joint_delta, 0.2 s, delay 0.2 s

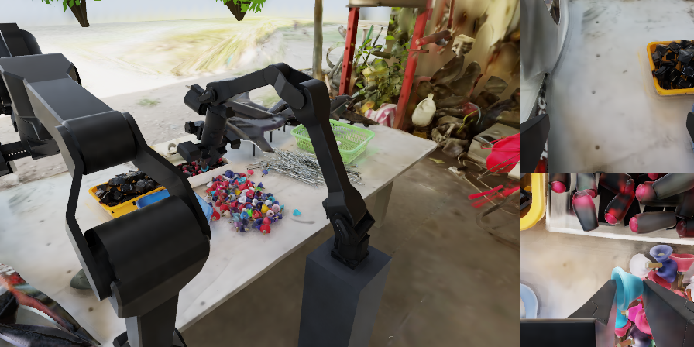R joints 7 117 96 -50 -3 7, 461 -164 88, 31 8 -95, 3 -100 -8, 13. L joints -1 70 74 -44 0 0, 353 224 281, 76 -1 -65, -1 -100 0, 86. Camera -249 292 518, 63 -60 -48, -69 -72 0

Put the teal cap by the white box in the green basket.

R386417499437530554487
